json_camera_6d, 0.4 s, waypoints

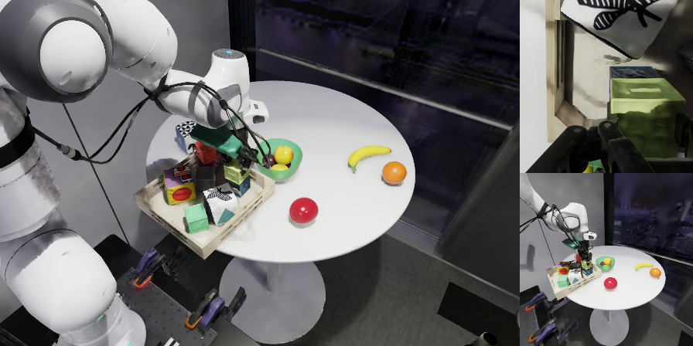R -68 -15 970, -1 71 70, -83 -40 39, 46. Camera 773, 0 -71 -70
{"arm": {"position": [-0.068, -0.015, 0.970], "rotation": [-0.561, 0.577, -0.594, -0.828, -0.399, 0.394], "gripper": 0.046}}

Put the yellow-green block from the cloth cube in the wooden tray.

{"arm": {"position": [-0.068, -0.014, 0.971], "rotation": [-0.555, 0.582, -0.594, -0.832, -0.394, 0.391], "gripper": 0.012}}
